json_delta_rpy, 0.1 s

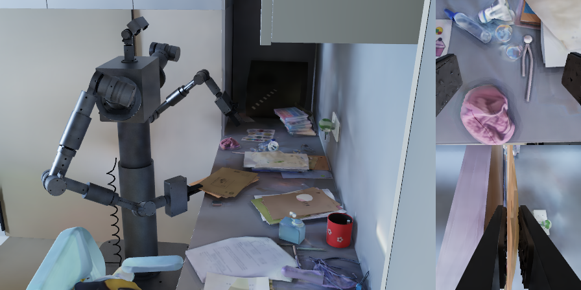R 247 -93 25, 68 74 0, 0 0 100, 7. L 377 433 163, 59 -1 -81, -2 -100 0, 78. Camera 516 -1836 860, -10 93 -34, 99 11 0

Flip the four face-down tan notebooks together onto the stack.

{"right": {"position": {"x": -0.1, "y": -0.3, "z": 2.7}, "grip": 0.00}}
